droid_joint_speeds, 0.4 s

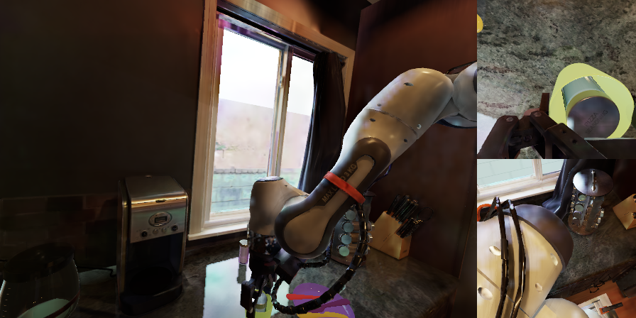R joints 7 7 26 -141 -7 146 16, 394 267 95, -3 -1 -100, -37 93 0, 76. Camera 41 577 528, 86 -51 -10, -50 -86 8

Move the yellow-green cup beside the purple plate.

[-0.08, -0.13, -0.06, -0.22, 0.12, 0.11, -0.10, 0.59]
